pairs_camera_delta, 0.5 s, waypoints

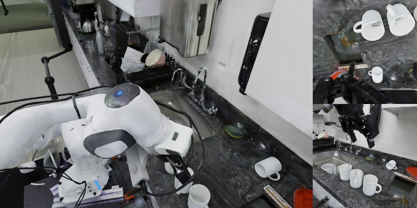R 84 192 607, 45 62 64, -27 -59 76, 83. Camera 949, 1 -79 -61

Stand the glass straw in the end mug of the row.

done
